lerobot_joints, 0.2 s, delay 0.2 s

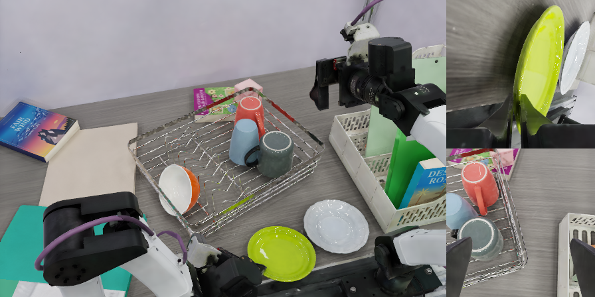R joints 7 56 59 -25 2 1, 323 -266 299, 92 9 -37, 10 -100 0, 92. L joints -88 95 24 25 -40 -112, 93 -40 30, 65 -52 -55, 31 -48 82, 4. Camera -348 148 890, 67 -17 -72, -24 -97 0
{"right_j1.pos": 7.2, "right_j2.pos": 55.6, "right_j3.pos": 59.1, "right_j4.pos": -25.3, "right_j5.pos": 2.1, "right_j6.pos": 1.0, "right_grip.pos": 100, "left_j1.pos": -88.3, "left_j2.pos": 94.9, "left_j3.pos": 24.3, "left_j4.pos": 25.4, "left_j5.pos": -39.7, "left_j6.pos": -112.1, "left_grip.pos": 5}

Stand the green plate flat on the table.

{"right_j1.pos": 7.2, "right_j2.pos": 55.6, "right_j3.pos": 59.1, "right_j4.pos": -25.3, "right_j5.pos": 2.1, "right_j6.pos": 1.0, "right_grip.pos": 100, "left_j1.pos": -87.7, "left_j2.pos": 94.7, "left_j3.pos": 22.2, "left_j4.pos": 27.5, "left_j5.pos": -40.9, "left_j6.pos": -111.5, "left_grip.pos": 0}
